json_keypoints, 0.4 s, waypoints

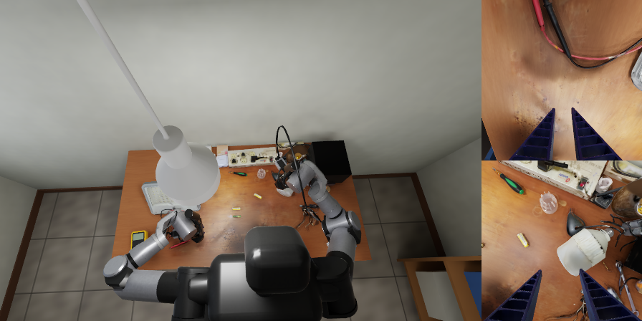R 430 -154 195, 30 15 -94, 45 -89 0, 51. L 229 261 76, 2 -10 -99, 98 18 1, 24. Camera 61 51 1336, 40 0 -92, -4 -100 -2
{"right": {"points": [394.7, -171.7, 308.2, 414.4, -122.3, 194.8, 446.5, -186.1, 195.1]}, "left": {"points": [225.8, 272.4, 195.5, 250.5, 264.6, 76.3, 206.8, 256.7, 76.0]}}

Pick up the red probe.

{"right": {"points": [398.8, -141.8, 278.6, 406.7, -97.7, 162.8, 443.0, -150.2, 162.9]}, "left": {"points": [198.4, 336.3, 190.9, 224.9, 327.6, 71.9, 180.2, 316.0, 71.8]}}
